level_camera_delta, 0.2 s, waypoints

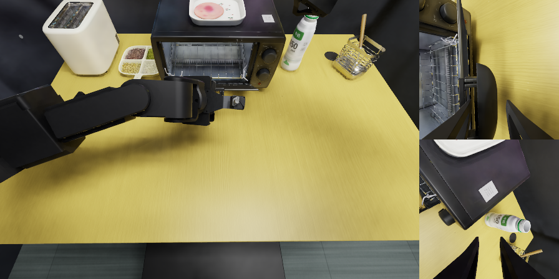R 203 204 460, -7 77 63, 48 -53 70, 25. L 3 365 323, 35 71 61, -4 66 -75, 42. Base. Camera 470, 1 87 50, 100 -1 0

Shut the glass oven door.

R524507505503505504502 L500483513496499499503 B500500500
